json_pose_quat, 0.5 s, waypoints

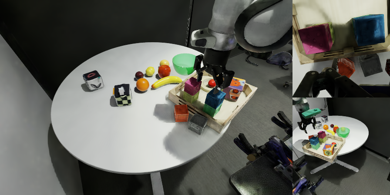R 459 167 162, 1 1 -100, -100 -8 -1, 80. Camera 163 535 554, 65 -26 -71, -44 -90 -8
{"arm": {"position": [0.459, 0.167, 0.162], "rotation": [0.008, -0.736, 0.677, 0.002], "gripper": 0.080}}

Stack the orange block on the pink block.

{"arm": {"position": [0.481, 0.247, 0.130], "rotation": [-0.004, -0.574, 0.819, 0.001]}}
